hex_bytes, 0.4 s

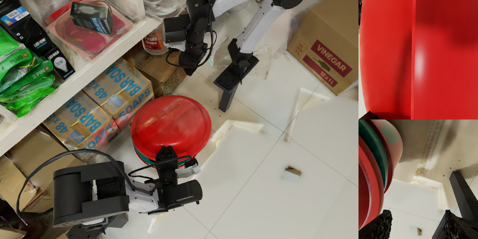R 47 740 544, -2 100 -10, 45 10 89, 51. L -39 781 252, -5 24 97, 8 97 -24, 42. Camera 1163, 0 91 41, 100 0 0

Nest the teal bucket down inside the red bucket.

8008008008008008007317FE8A08178077F98169CA
